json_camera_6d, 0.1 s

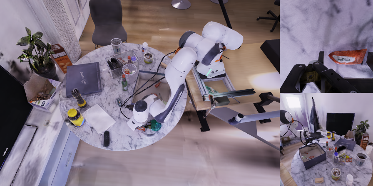R 6 253 1167, 0 53 85, 100 7 -4, 74. Camera 1136, 0 -53 -85
{"arm": {"position": [0.006, 0.253, 1.167], "rotation": [0.082, -0.845, 0.529, 0.997, 0.070, -0.043], "gripper": 0.074}}

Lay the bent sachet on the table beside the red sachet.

{"arm": {"position": [0.007, 0.228, 1.134], "rotation": [0.082, -0.845, 0.528, 0.997, 0.070, -0.044], "gripper": 0.074}}
